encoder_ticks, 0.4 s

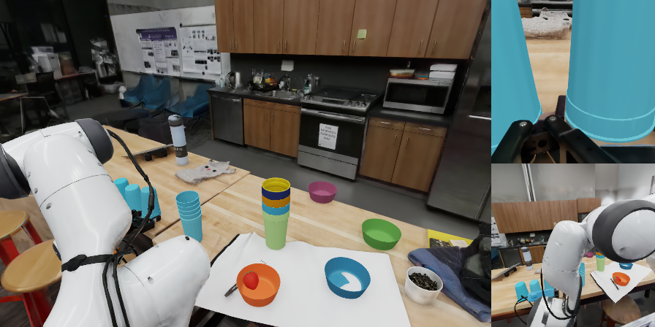R joints 81 46 -10 -110 -92 109 -24, 495 -410 11, -12 -98 -17, -99 12 0, 75. Camera -299 156 653, 47 -77 -43, -86 -51 -4
2965,2570,1935,793,1000,3283,1774,75

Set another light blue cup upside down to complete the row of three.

2967,2565,1935,786,999,3276,1776,88
